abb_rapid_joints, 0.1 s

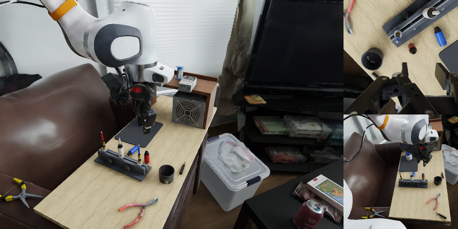R joints 6 15 -20 -135 11 148 16, 498 -138 382, 1 0 -100, 63 77 0, 45. Camera 45 -392 744, 81 29 -52, 36 -93 4
MoveAbsJ [5.7,14.6,-20.2,-134.6,10.9,147.6,15.7], vmax, fine, tool0;
g_MoveTo 45.0;

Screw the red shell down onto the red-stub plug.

MoveAbsJ [2.3,18.1,-17.1,-133.1,11.8,149.3,1.6], vmax, fine, tool0;
